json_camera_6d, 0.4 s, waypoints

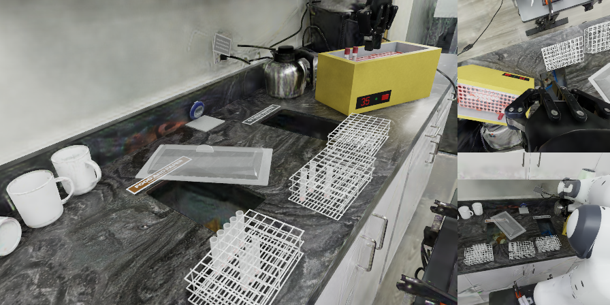R 371 -277 806, 9 87 48, -82 34 -46, 27. Camera 414, -7 -87 -49
{"arm": {"position": [0.371, -0.277, 0.806], "rotation": [0.564, 0.356, -0.745, -0.821, 0.336, -0.462], "gripper": 0.027}}

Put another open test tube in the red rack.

{"arm": {"position": [0.280, -0.159, 0.684], "rotation": [0.701, 0.309, -0.643, -0.709, 0.391, -0.586], "gripper": 0.027}}
